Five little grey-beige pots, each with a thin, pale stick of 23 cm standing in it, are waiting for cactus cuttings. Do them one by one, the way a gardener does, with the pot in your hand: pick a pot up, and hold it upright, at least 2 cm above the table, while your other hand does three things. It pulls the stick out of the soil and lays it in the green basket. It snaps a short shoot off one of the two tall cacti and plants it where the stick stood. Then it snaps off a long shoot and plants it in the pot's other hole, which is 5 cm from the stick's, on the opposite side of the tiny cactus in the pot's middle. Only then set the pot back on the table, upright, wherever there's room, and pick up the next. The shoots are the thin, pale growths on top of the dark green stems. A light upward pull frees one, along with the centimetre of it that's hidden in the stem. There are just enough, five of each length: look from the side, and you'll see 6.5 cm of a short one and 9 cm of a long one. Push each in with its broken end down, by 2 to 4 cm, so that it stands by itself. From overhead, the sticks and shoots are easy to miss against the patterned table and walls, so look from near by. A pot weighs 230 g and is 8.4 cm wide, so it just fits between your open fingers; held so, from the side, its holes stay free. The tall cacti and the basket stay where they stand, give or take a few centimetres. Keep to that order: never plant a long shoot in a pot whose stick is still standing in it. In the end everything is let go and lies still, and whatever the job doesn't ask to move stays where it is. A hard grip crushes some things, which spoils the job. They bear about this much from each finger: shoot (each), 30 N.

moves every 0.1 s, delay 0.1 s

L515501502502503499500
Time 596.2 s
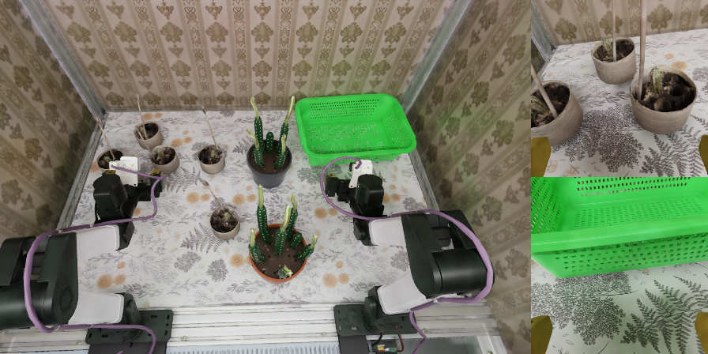C557 R567690375499543590600502500093 L411680371489535593599511507093

L530502503505505498500
L543503505507507497500
L531498504508505497500
L528491506511503496500
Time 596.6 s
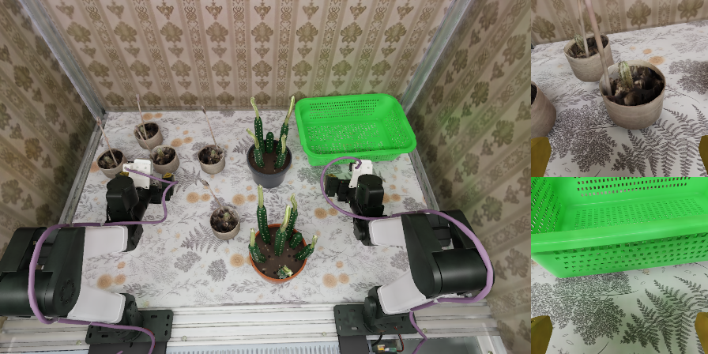C557 R567690375499543590600502500093 L419684371495537593599511501093

L530486508513503495500
L539489509513505494500
L530489506511504495500
L527487507512503494500
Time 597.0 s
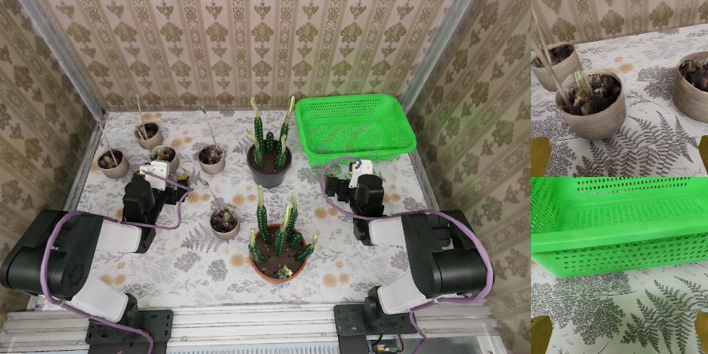C557 R567690375499543590600502500093 L432686373505532595599509492093

L531485508513503493500
L538488508513505493500
L530485508511503494500
L524479511513502493500
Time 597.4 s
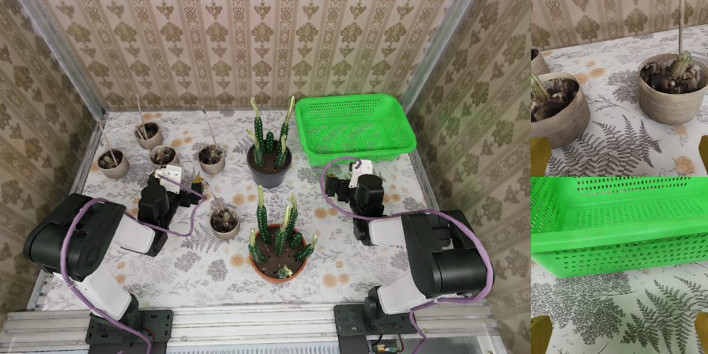C557 R567690375499543590600502500093 L442689373512528595599506486093

L521475513513501492500
L522479512512502493500
L520481510510502493500
L517482509510501494500
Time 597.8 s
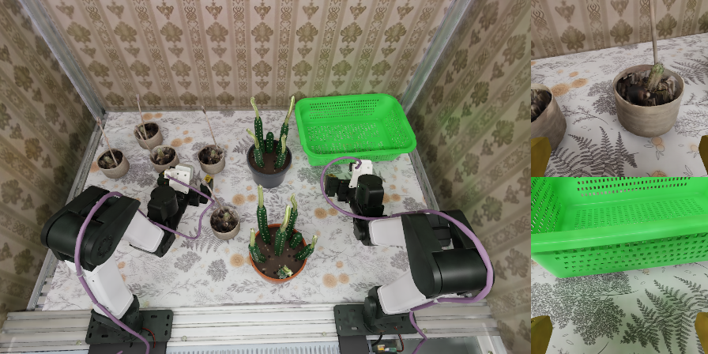C557 R567690375499543590600502500093 L449688374516522596598504483093

L514482509509501494500
L513484508508500495500
L512484508508500495500
L513485507508501495500
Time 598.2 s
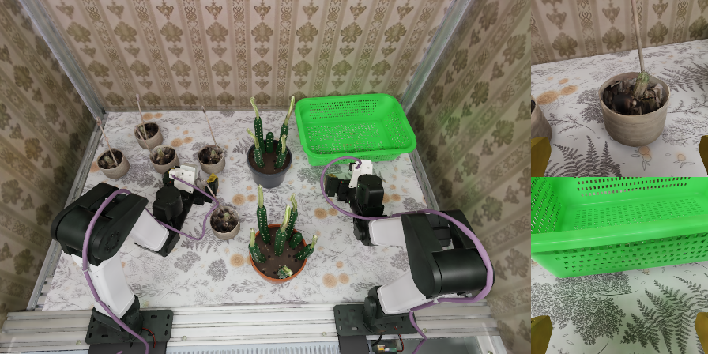C557 R567690375499543590600502500093 L452687375518519596598503481093

L512486507507501495500
L509486506507500495500
L506485506506500495500
L504486506506499496500
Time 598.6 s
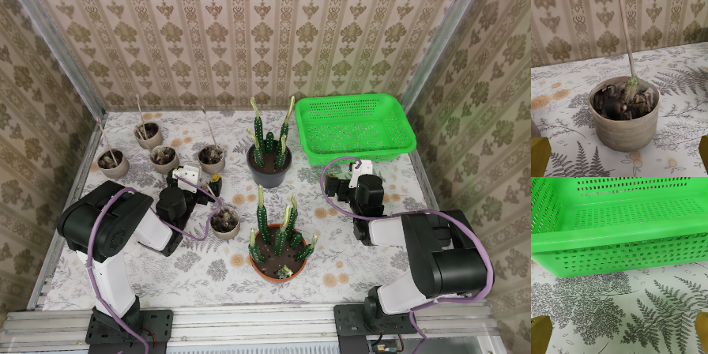C557 R567690375499543590600502500093 L455687376520517596598503479093

L504486506506499496500
L504486506506499496500
L504487506505499496500
L503489504504500497500
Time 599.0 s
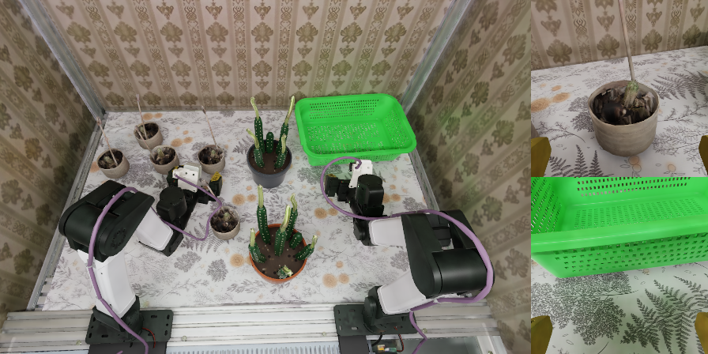C557 R567690375499543590600502500093 L456686376520515597598502480093

L501493502503500498500
L501497501
hold
hold
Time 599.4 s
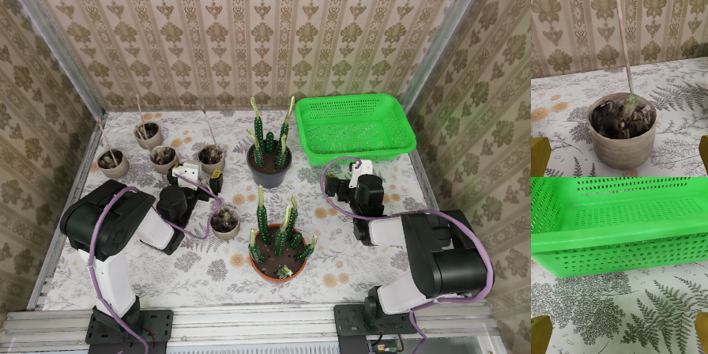C557 R567690375499543590600502500093 L456684377520511597598500480093

hold
hold
L499509507499499501500
L498518515498498501500
L498525520497497501500
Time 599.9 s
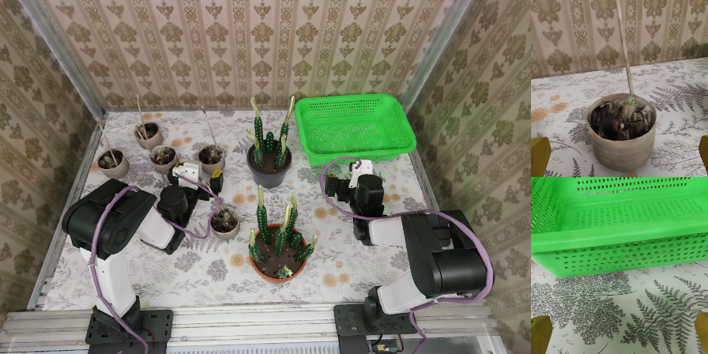C557 R567690375499543590600502500093 L457685379520511597598500480093

L497527521496497502500
L498525521497498501500
L497525521497498501500
L497519523499497500500
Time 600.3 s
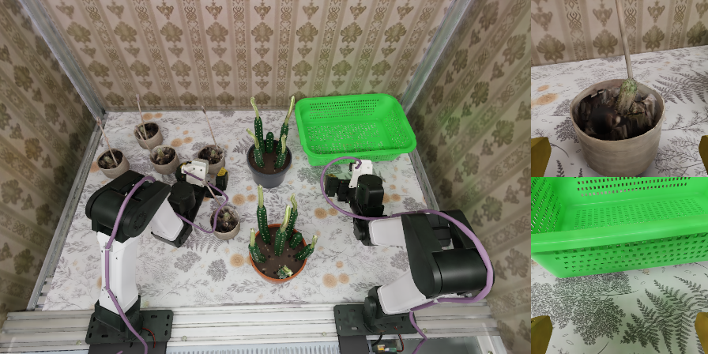C557 R567690375499543590600502500093 L459693385519515597598501481093

L497511523501498500500
L497504519502498499500
L495502516503498499500
L495503514
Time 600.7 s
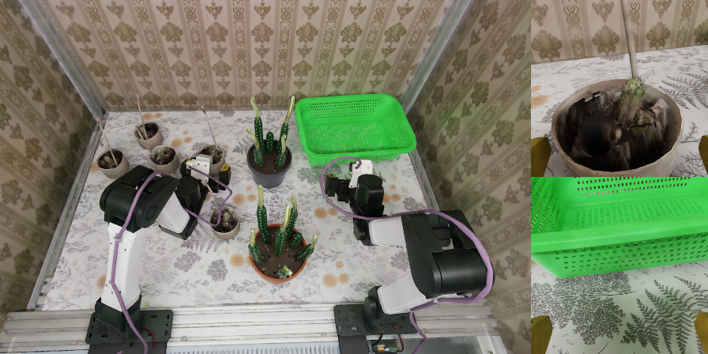C557 R567690375499543590600502500093 L460697391518514597598501482093

L495504513501498500500
L494503512501498500500
L494504511
L493506508500498500500
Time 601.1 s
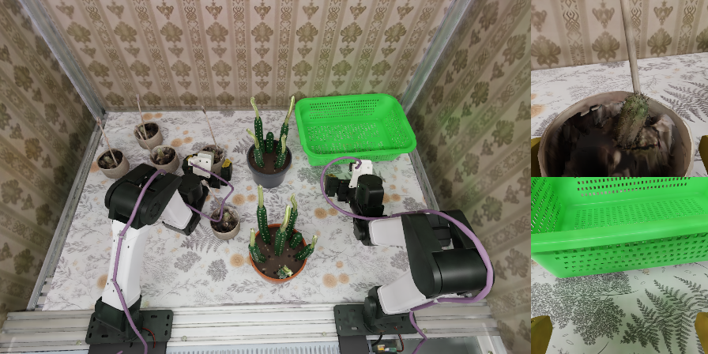C557 R567690375499543590600502500093 L461697396518510598598500482093

L495506506
L498506505500500500500
L499506504
L498505503
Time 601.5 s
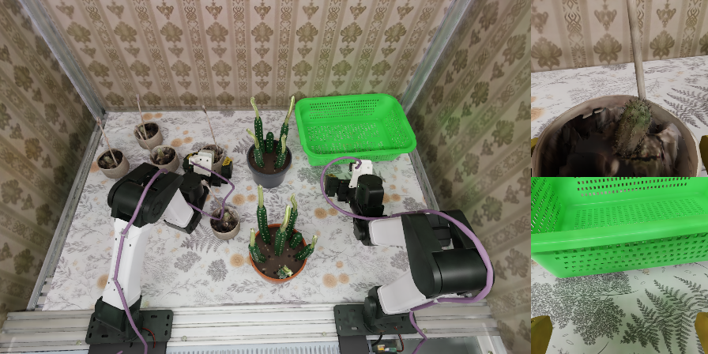C557 R567690375499543590600502500093 L460697398517509598599500483093

L497505501
L497505501
L498505501
L498505501
L498505501
L498505500
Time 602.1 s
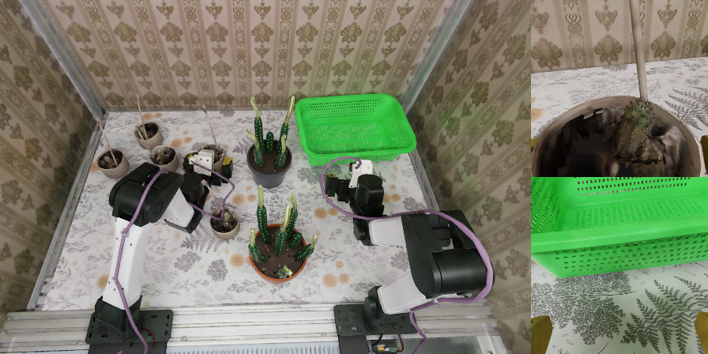C557 R567690375499543590600502500093 L460697398516508598599500484093

L498503500
L499502500
hold
hold
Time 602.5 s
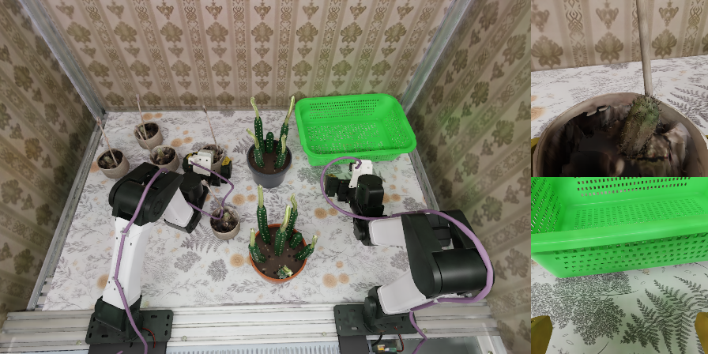C557 R567690375499543590600502500093 L460698398517509598599500483093

hold
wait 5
L500501500499500501491
L500501499499500501491
L500501500499500501482
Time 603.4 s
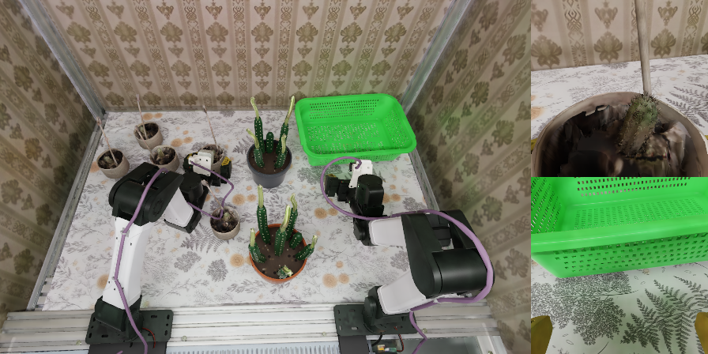C557 R567690375499543590600502500093 L460698398517509598599500483090

L501501499499500501482
L501500499500500500483
L501500499500500500491
L501500499500500500491
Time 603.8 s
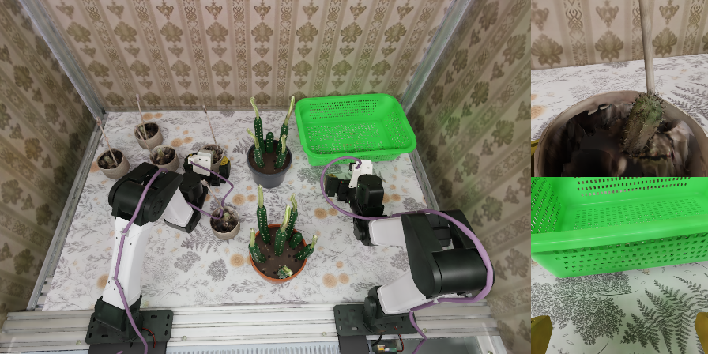C557 R567690375499543590600502500093 L460698398517510598599500483084

R485483500502493501500 L501486499500500500491
R470466499505486502500 L500473500
R459450499507480503500 L500461498501501500490
R450440501509475503500 L500449496502503499490
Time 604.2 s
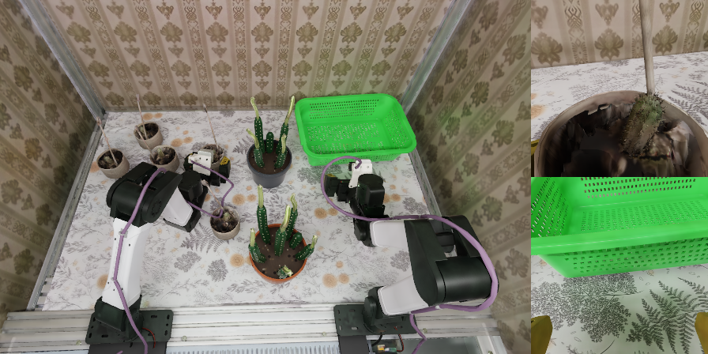C557 R566688374497543590600503502093 L460698398517511598599500483083

R452446501507476503495 L502443493506508498490
R455457499505477502495 L504440490509513497490
R460466496503479502500 L503443489510516497490
R461465495503480502500 L503447486509518497490
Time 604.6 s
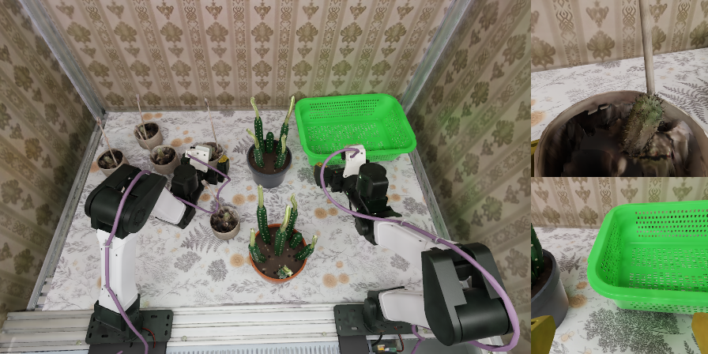C557 R551670375474533591596506526089 L460691395524518595597500476083

R461460495504480502500 L505447485510519497490
R462456495506480502500 L507446484511520497490
R463455494506480503500 L509445483512521497490
R463456492506480503500 L509445482512522498490
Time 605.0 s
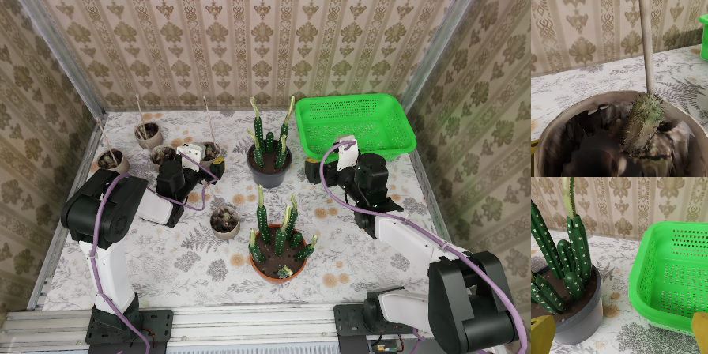C557 R543662374460530587591508540089 L459686391537519591593498463083

R463457491506480503500 L508447482511521498490
R463455489507480503493 L508447481511521498490
R463454487508480503493 L508449479511522498490
R465455486508481503500 L508452478511521499490
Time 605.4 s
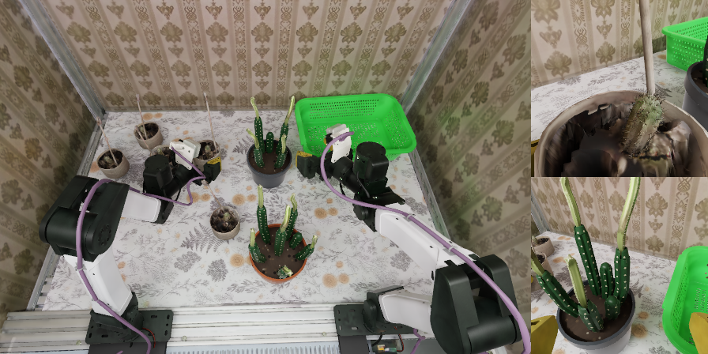C557 R532651373443524579582509556084 L461678386555518582584496445083

R464454486509481503495 L507453478511522499490
R464453487509481503495 L507453477510522499490
R465453488509481502500 L507453478511522499490
R462458488508481502500 L507450479511522499490
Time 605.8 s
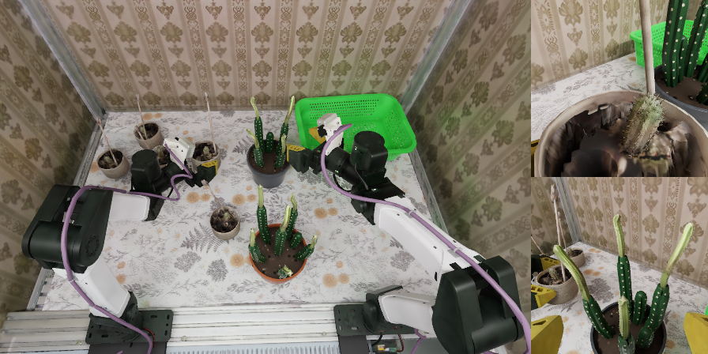C557 R522639371430516570571507570078 L461673381569518570572493431083

R459466489506480501500 L508447480512522499490
R458475490504481501500 L507446481513522499490
R457479490503481500494 L506446480513522498490
R456480489503481500494 L505449479512522498490
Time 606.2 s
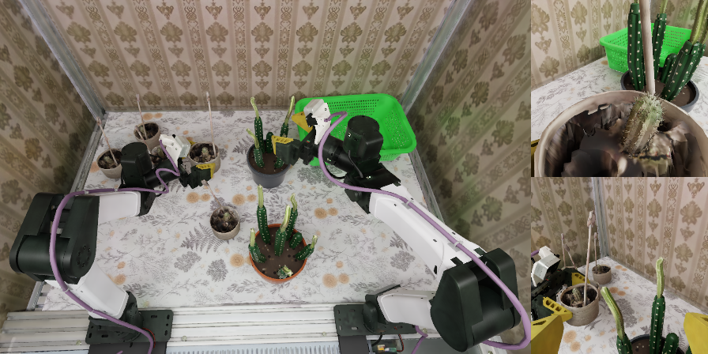C557 R511628368419509558558504581077 L463667375581517557558492419083

R457480489503482500500 L504452479511521499490
R469486491503486500500 L504458483511517499490
R474489491502488500500 L503464487511512499490
R477490493502490500500 L502470491511508499490
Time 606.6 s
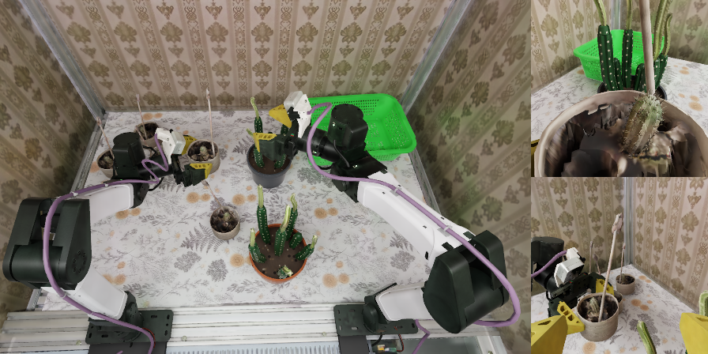C557 R500623366411506545545502589073 L464661372589515543545492411083

R476488493502490500500 L501472494511505499490
R478489493502491500500 L500470497511504499490
R482491494502492500500 L500470497511503499490
R484493495501493500500 L500473498510502499490
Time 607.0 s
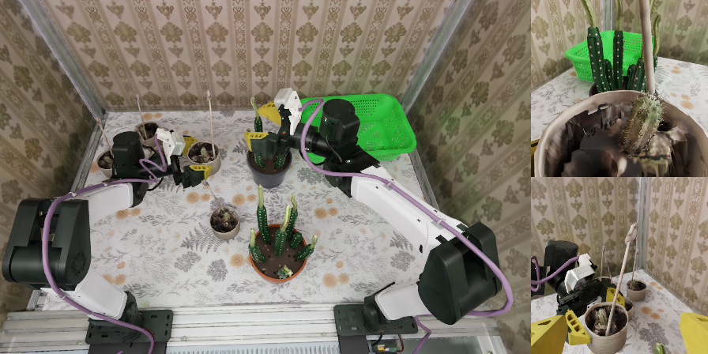C557 R495621365408505539539501592073 L464660370590514540542492409083

R485494495501493500500 L500480499508501500490
R486493495501493500500 L500491500505501500490
R486493495501493500500 L500498502
R487493495501494500500 L499501502
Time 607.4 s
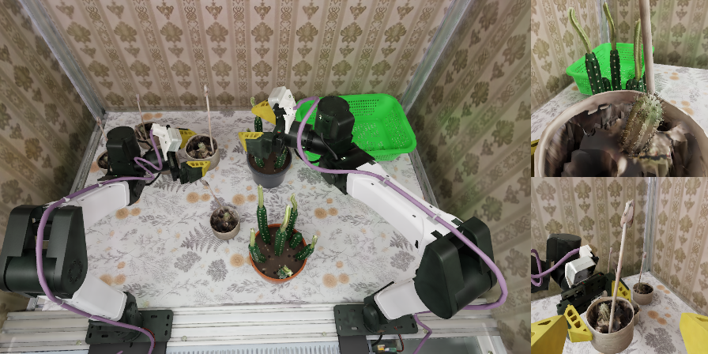C557 R492620364406504535535501594073 L464653369591511539539500408083

R489495496501495500500 L500501502
R491496496501496499500 L500501502
R493496497501497499500 L500501502
R494496497501497499500 L500502502
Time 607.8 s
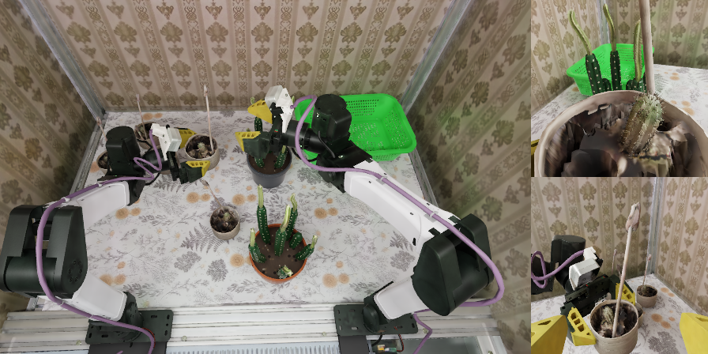C557 R490619364405504532532500595073 L464653369591510539539501408083

R494497497 L500502502
R494498497 L500503501
R495498498 L500503501
R497500498 L500503501
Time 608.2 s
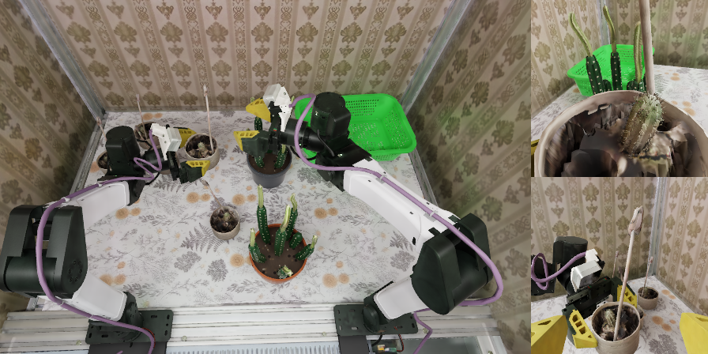C557 R489618363405504531531499595073 L464653369591510539539502408083

L500503501
L500503501
L500503501
L500503501
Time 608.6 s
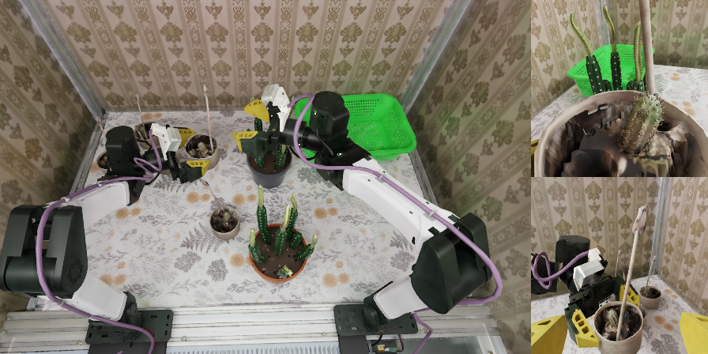C557 R488618363405505530530499595073 L464653369591510539539502408083

L500503501
R488498508498501504495 L500503501
R475497516496502507495 L500503501
R472496519496503508490 L500503501
R471494522497504509490
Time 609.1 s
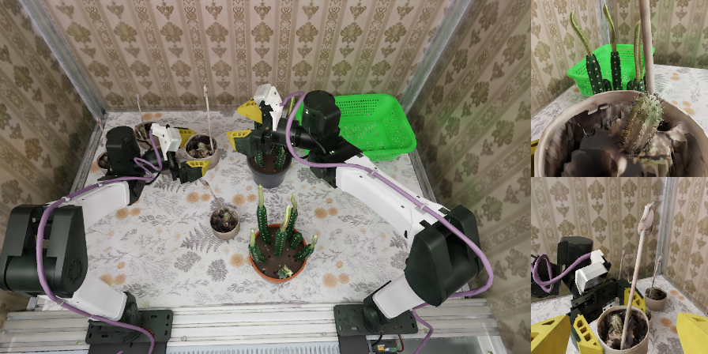C557 R483620364404505527527503596067 L464653370591510539539501408083

R471489524498506510490
R475486522500506510490
R477491519499506507490
R479494517498505504490
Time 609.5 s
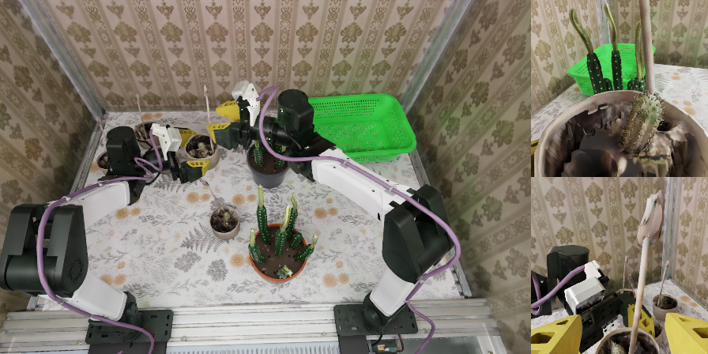C557 R472622368404502526526508596051 L464653370591510539540501408083

R483491515500504504490
R486491511500503503490
R494495508500504502490
R499496508499504502490
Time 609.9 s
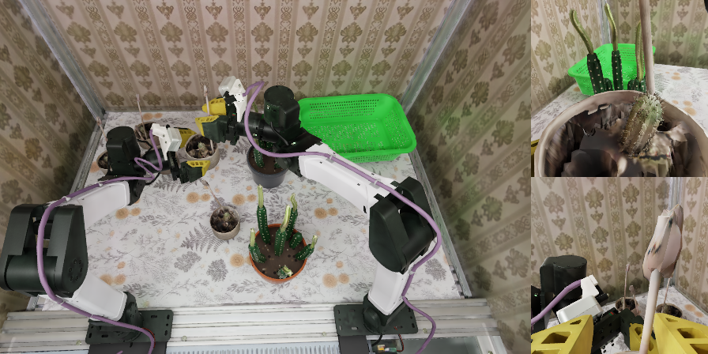C557 R465620370403500525525508596037 L464653370591510540540501408083

R502499508498505502490
R503499508498505502490
R503499508498505502490
R502499507499504501490
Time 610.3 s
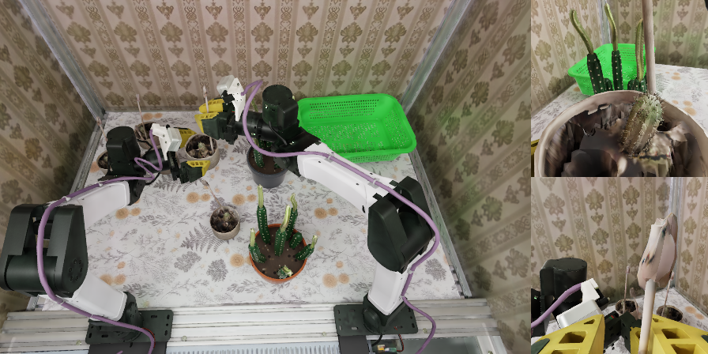C557 R465620370403499526526508596022 L464653370591510540540501408083

R502499506499504501490
R502499505500503501492
R501499503500501501494
R500499501500500501495
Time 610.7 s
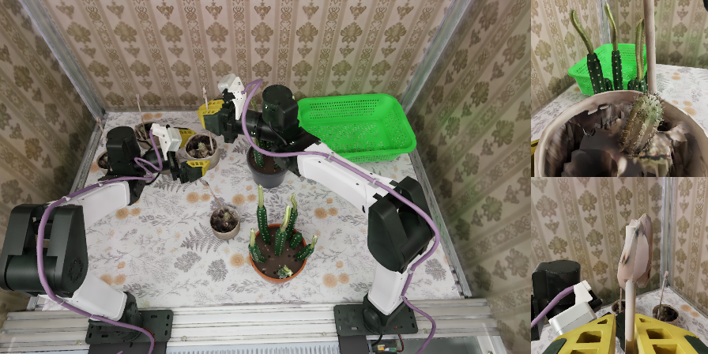C557 R465620372404499529529510595009 L464653370591510540540501408083

R500499501501500501495
hold
hold
hold
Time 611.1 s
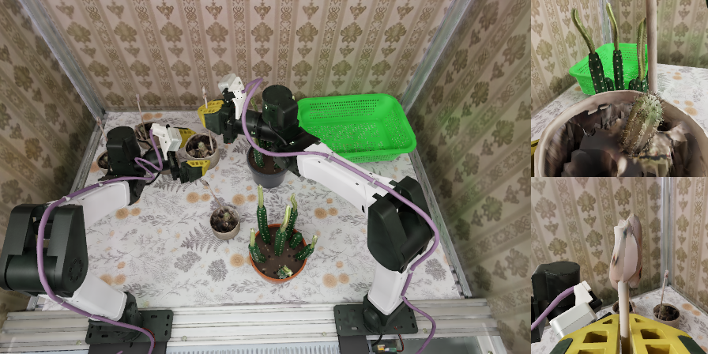C557 R465620372404499529529512595003 L464653370591510540540501408083

R500499500502500500505
R501485501
R501472501 L500500498
R501458502 L501500498
R502447500 L501502497
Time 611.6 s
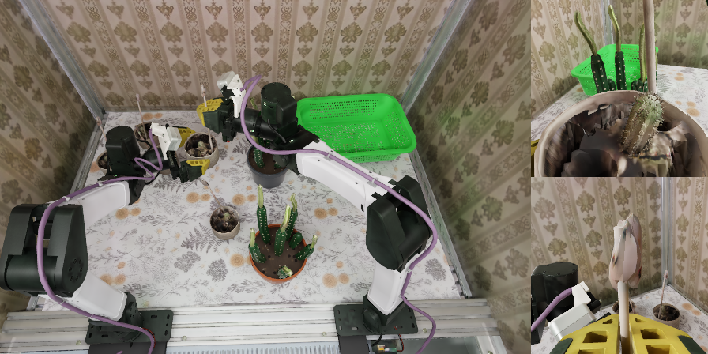C557 R464620373404500529529512595003 L464653370591510541541502409083

R513443497504501499500 L501505497
R523448495503503496500 L500506497497501500490
R536481495498506489500 L500505497497501500490
R547503494493508484500 L500503499
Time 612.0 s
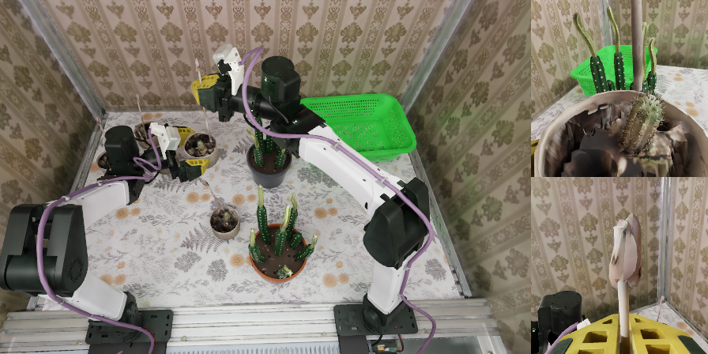C557 R465604374405498530530507595003 L464652370591510540540502408083

R553510490492509483500 L500503500
R555513487492509482500
R554521486491508482500
R553528487490508481500
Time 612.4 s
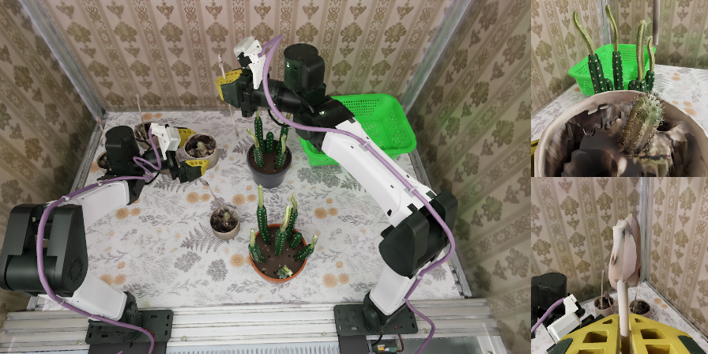C557 R479603375408511539539504592003 L464653370591510539540501408083

R553532489489508481500
R552532490490508481500
R553531489490508482500
R539524486492505486500
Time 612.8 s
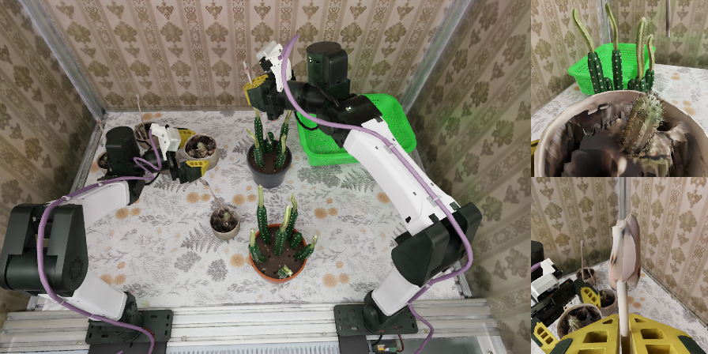C557 R491608377414524545547501588003 L464654370591510539540500408083

R538523487492504487500
R539524489493504487500
R547525492494505485500
R537518489495503489500
